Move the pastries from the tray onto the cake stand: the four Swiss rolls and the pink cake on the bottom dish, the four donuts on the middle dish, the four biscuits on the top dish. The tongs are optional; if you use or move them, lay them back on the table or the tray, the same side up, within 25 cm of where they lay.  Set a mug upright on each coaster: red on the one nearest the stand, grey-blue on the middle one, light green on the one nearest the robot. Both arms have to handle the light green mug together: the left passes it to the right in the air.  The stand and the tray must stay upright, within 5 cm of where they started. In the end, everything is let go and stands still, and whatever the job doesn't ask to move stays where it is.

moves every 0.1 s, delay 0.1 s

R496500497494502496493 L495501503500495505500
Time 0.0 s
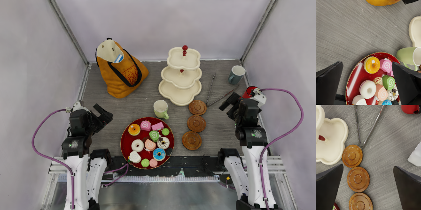C560 R582684353524550583583533456086 L425691344496560580579453539087

R491501494489504492493 L491501506501490510500
R470495495483494490485 L498501510502493514500
R459489496481487488489 L502501515504495516500
R452483496481477490480 L515502522508505518500
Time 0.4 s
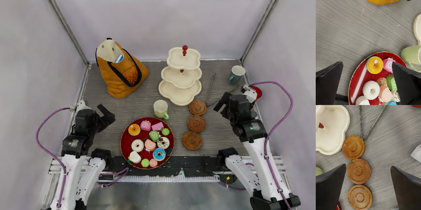C560 R570683354517560578591521464070 L428693345493560579585462536087

R449483494482470492487 L528504528511516519500
R449483492482466492479 L537503530516529515500
R447484490482462492487 L542501530520538511500
R444483490481458490484 L539497528522541506500
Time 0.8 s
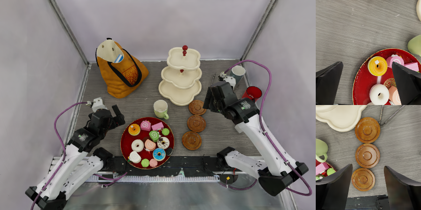C560 R552678356498573568599511491045 L438700350503556583596476512087

R445486490481458489492 L541493526522542503500
R447487489482458487493 L541489525523542501500
R449487488483458487500 L542488523523543500500
R457487489485463488500 L542488522524543500500
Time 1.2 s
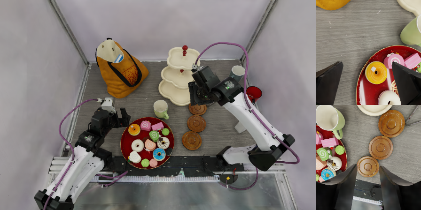C560 R529672358480585549594503534037 L446705357533545583594480473087

R464487490488467489500 L543488521525543499500
R474490492491476492500 L544487520526544499500
R481490493495482494500 L543486519528545498500
R492494492496489496500 L541486519528545497500
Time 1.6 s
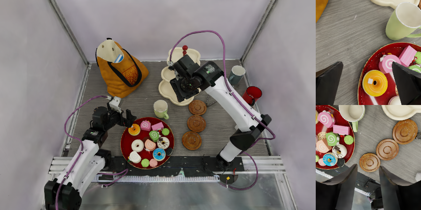C560 R519669359475589538585501553037 L455710361558539572581483444087

R500496492498493497500 L540488517529545495500
R505498491498495497500 L540491515528547493500
R505498492499496498500 L540495512527549492500
R504497493499497498500 L539495513526549490500
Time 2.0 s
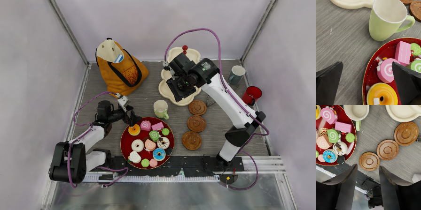C560 R518669359475590536583500556037 L466720366586530541548482414087

R503497494499497499500 L538490517526548488500
R503497494 L533489519524542487500
R501498496 L530492514519538487500
R501498498 L524491510515529489500
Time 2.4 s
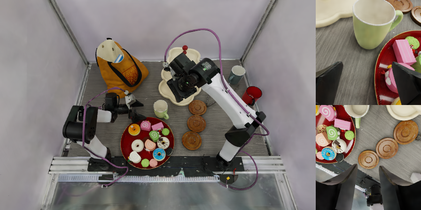C560 R519668358476591534582500558037 L473723373597519516518491402087

R500498499 L521491507510523491500
R500498500 L514490499506515494500
L509490495504511495500
L506491492502508496500
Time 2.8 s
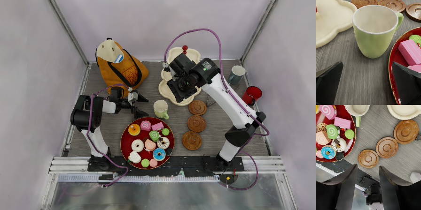C560 R519668357476591534581500558037 L477724377599514503503499400087

L505490493501507496500
L505490495501506496500
L506489495501506496500
L505490496501505497500
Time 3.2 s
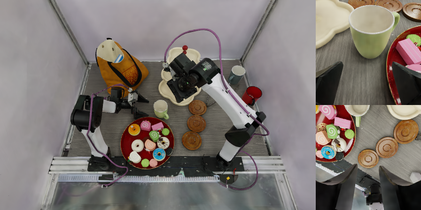C560 R519668357476591534581500558037 L477723376599513500501499400087

L504493497501504498500
L501496498
L500498499
hold
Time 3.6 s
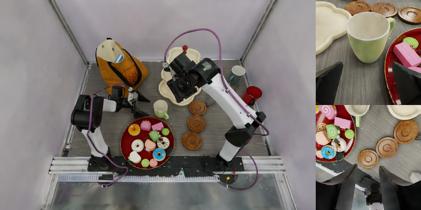C560 R519668357476591534581500558037 L478721375599511497497500400087

hold
hold
L509500505502498499500
L518500508504496499500
L527506505502496499500
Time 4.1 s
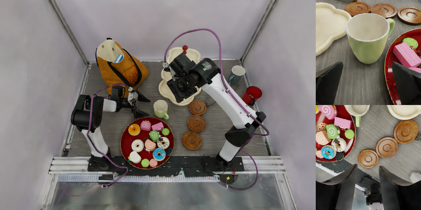C560 R519668357476591534581500558037 L482720375599509495495503400087

L530515503499495501500
L527515504497494501500
L523512505497494502500
L521508506497493501500
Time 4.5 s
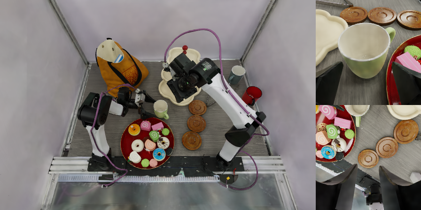C560 R519668357476591534581500558037 L490723373599509493493502400087

L521507506498493501500
L520507505498494501500
L519507504498495501500
L512505506498495501500
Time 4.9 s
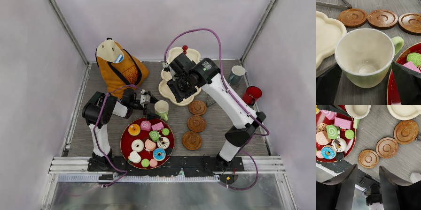C560 R519668357476591534581500558037 L497724372599510493493501400087

L506504508498495501500
L502504509499495501500
L501504509499495501500
L501504509499495501500
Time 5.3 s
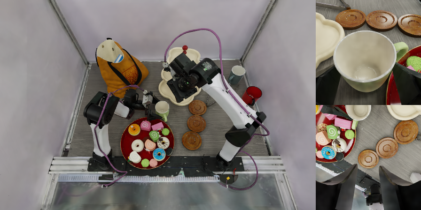C560 R519668357475591535581500558037 L498724372599510493493501400087

L501504509499495501500
L501504508499495501460
L500502506500496500460
L500500504501498500460
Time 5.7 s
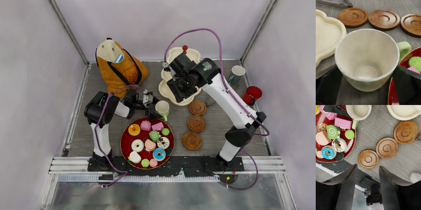C560 R519668357475591535581500558037 L498725373599511496496499400081

L500500503501498500460
L499500502501499500460
hold
hold
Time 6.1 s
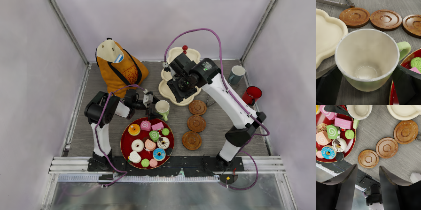C560 R519668357475591535581500558037 L498725373599511497497499400081

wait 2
L499492500499499501490
L498484499497499501490
L499470502497495501490
L499457504498491501490
L500446498501482499490
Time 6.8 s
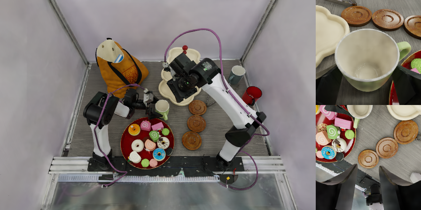C560 R519668357475591535581500558037 L497723375599513502503496400081

L501441489502475498490
L501452476501472498490
L501461475500472498490
L497470479500471498490
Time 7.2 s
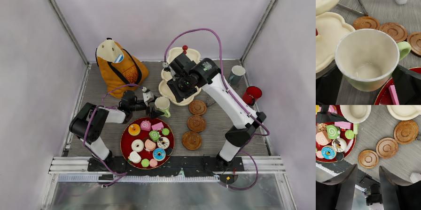C560 R519668357475591535581500558037 L499709368596514525525499403081

L494476482499471499490
L493478484500472498490
L493477486501472498490
L492477488502473497490
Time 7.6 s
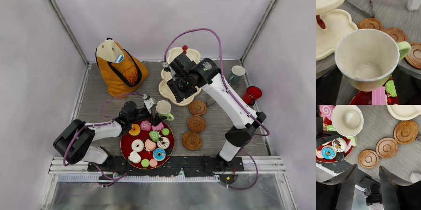C560 R519668357475591535581500558037 L499705360587516546547499412081

L491477488502473497490
L490477489502474496490
L490476490503474495490
L490476491503474494490
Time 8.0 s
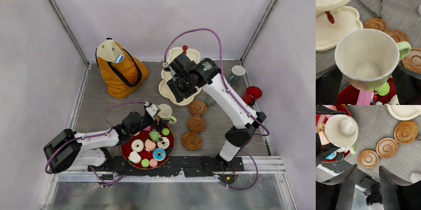C560 R519668357475591535581500558037 L500701353577518562563502422081

L490476491503474493490
L491473491503473492490
L493468491503473491490
L500462492503474489490
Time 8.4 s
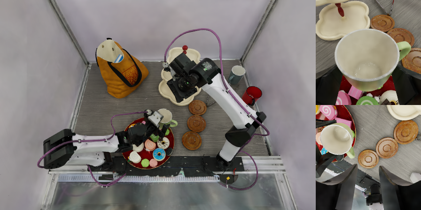C560 R519668357475591535581500558037 L499702346563519575576507435081

L506460492503476488490
L513465497502482489490
L516472501501488490490
L521476514501492491490
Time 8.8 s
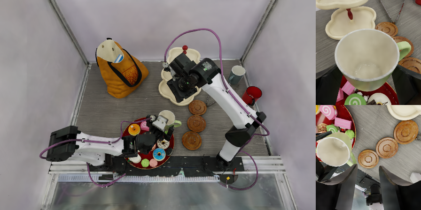C560 R519668357475591534581500558037 L503696343552514584585506447081

L527479522501496491490
L526479524501497491490
L522478525501497490490
L516474516501499489490
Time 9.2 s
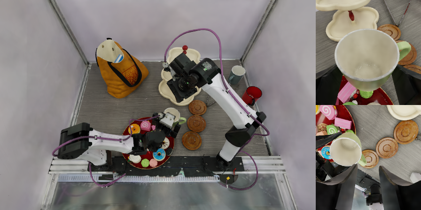C560 R519668357475591534581500558037 L509698348547517587587508452081

L513472509502501488490
L510473504502501489490
L508474504502501489490
L508474504502501490490
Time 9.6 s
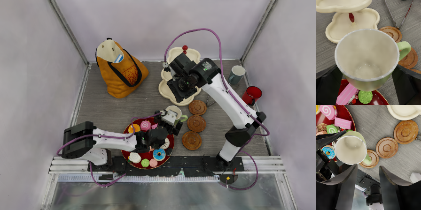C560 R519668357475591534581500558037 L510697349547516587587507452081

L508474504502501490490
L507476503502500490490
L504481502502500492490
L501488501501500495490
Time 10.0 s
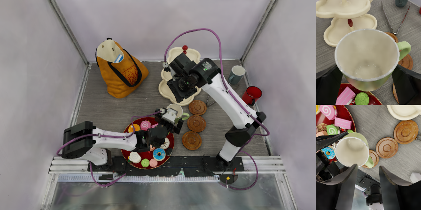C560 R519668357475591534581500558037 L513693350548512587587502451081

L499494500
L499496500
L499497500
L499498500
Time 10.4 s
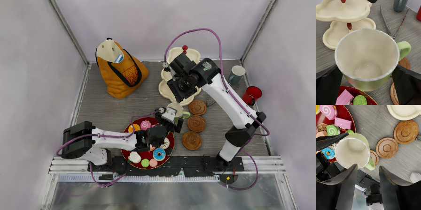C560 R519668357475591534581500558037 L513691350548510587587500451081

hold
hold
hold
hold
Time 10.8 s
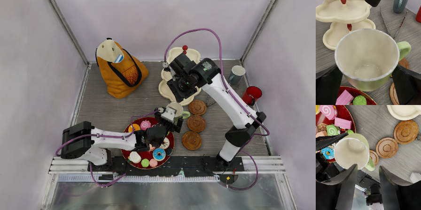C560 R519668357475591534581500558037 L512691350548510587587499452081

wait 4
R496509504502500501500
R492518508503500503500
R493528508503500503500
R492529508504500504500
R493525507504500504500
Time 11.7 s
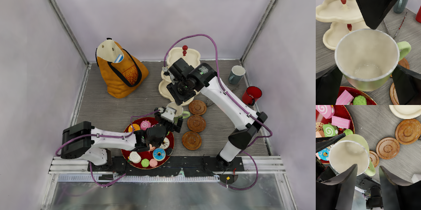C560 R519678357477592533581499558037 L512691350548510587587499452081

R494522507504500504500
R496518505503501503500
R499518503501501501500
R499510503
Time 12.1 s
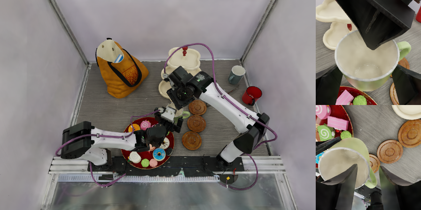C560 R519686357477591533581499558037 L512691350548510587587500452081

R498503503
R497498503
R498498502
R499498502
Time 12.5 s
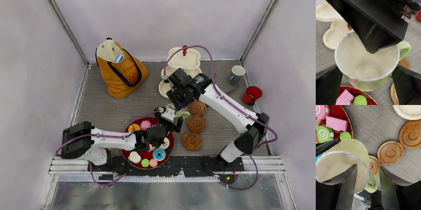C560 R518687357476591533581500558037 L512691350548510587587500452081

R500498502
R500498501501500501463
R500498501501500501463
R500499500501500501478
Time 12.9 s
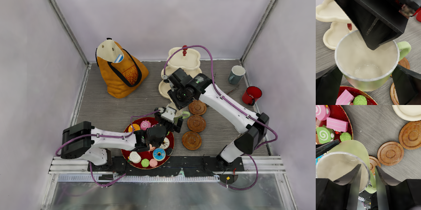C560 R519687358477591534581499558005 L512691350548510587587500451081

hold
hold
hold
hold
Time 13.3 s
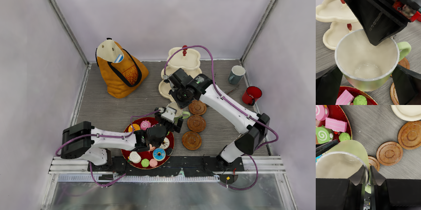C560 R519687358476591535581499558005 L513691350548511587587500451081

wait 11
L500500500500500500514
L500501500500500500506
L500500500500500500506
L499503499
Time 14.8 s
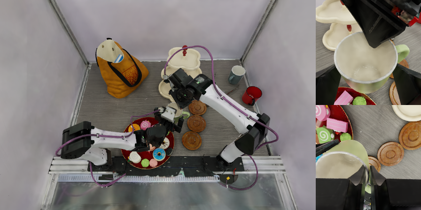C560 R518687357475591534581500558005 L513689351548509587588498452086

R501499501 L499506499
R501499502 L499506499499501503500
R501499502 L499506499499501503500
R501499502 L490507490499499503500
R501499501 L482509481499497504500
R501499501 L474510467499497504500
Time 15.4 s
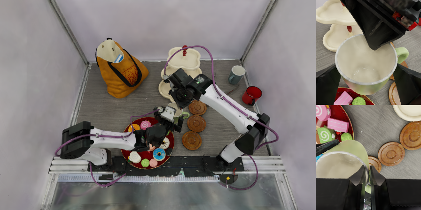C560 R518687357475591534581500558005 L512688350547508588588497453086

L469516456499497506500
L473519459499499507500
L478519467499500507500
L484520483500499508500
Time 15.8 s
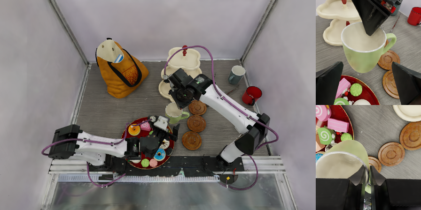C560 R518687357475591534581500558005 L506685336550507586587493451086

L487522492500498509500
L490522497500498509500
L492522498500499509500
L493521497501500509500
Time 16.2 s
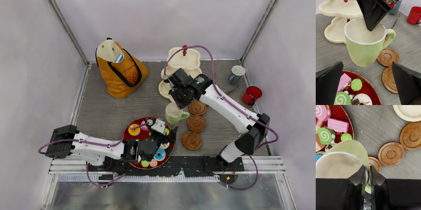C560 R518687357475591534581500558005 L505686335549507587587493452086

L494520497501500509500
L495518497501500508500
L497511499501500506500
L499507500500500504500
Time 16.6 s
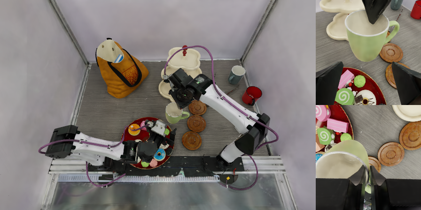C560 R518687357475591535581500558005 L503690334548510587588498452086

L500505500
L500503500
hold
hold
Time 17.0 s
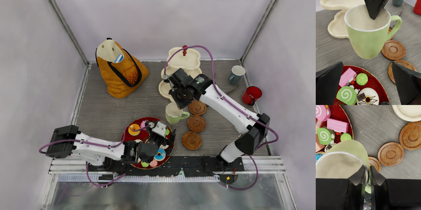C560 R518687357475591535581500558005 L503691334548511587588501452086

L501498500
L501498500
L501498500
L501498500
L501498500
hold
L501498500
R508503497 L501498500
R515508494501501501496 L501498500
R531518484501503501496 L501498500
R544529476500505501495 L501498500
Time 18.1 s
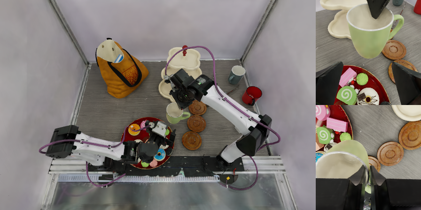C560 R522688355475590536582500558005 L503691334548511587588501452086

R549538468500506500496 L501498500
R547542465500506500496
R538543468500505501495
R531543474500505501495
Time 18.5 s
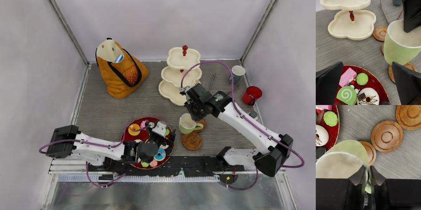C560 R539698342478590537585499553005 L503691334548511587588501452086

R519538486500505501495
R509535493500504501496
R502534501
R498536504
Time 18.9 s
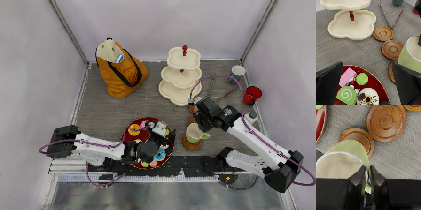C560 R545707337478590538586499552005 L503691334548511587588500452086

R498533504
R498530504
R499525503499502500495
R500523502
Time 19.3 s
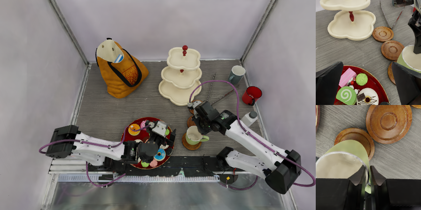C560 R545715337478590538586499552005 L503691334548511587588500452086

R500519501
R500516501498502499495
R500512501498502499495
R500511501498502500495
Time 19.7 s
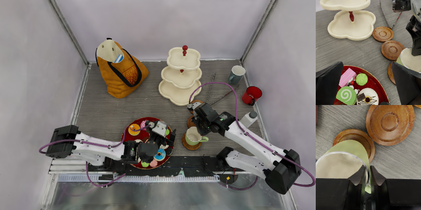C560 R545717337478590538586499552005 L503691334548511587588500452086

R501511500498502499527
R501511500498502499527
R501511499498502499524
R503511497496502498500
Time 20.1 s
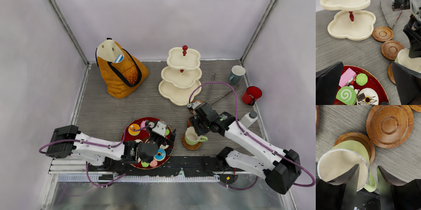C560 R544717338477589540586500551031 L503691334548511587588500452086

R504509496496502498500
R503505497497501498500
R502502497
R502501497
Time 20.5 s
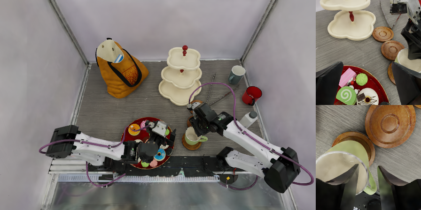C560 R544719338479590538587500550031 L503691334548511587588500452086

R502501497
R502501497
R502501497
R502501498
R501501498
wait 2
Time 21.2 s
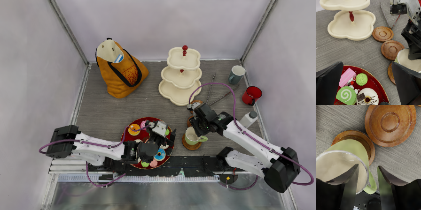C560 R545719337479591537587499550031 L503691334548511587588500452086

hold
hold
R502492497499500499500 L490511495497501503500
R504484494498500498500 L479522489494502506500
R504474495 L468530482491504509496
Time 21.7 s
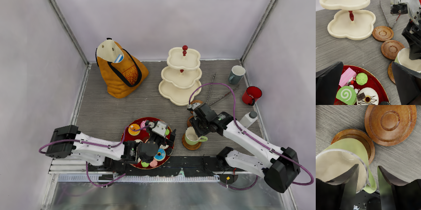C560 R546719336481592535587499550031 L502691334548513587587500452086

R501463500 L459537477489505511500
R500459503502500502500 L454545476489506513494
R502460502502500501500 L452549477489506515500
R514459504506502503521 L452550477490505516495
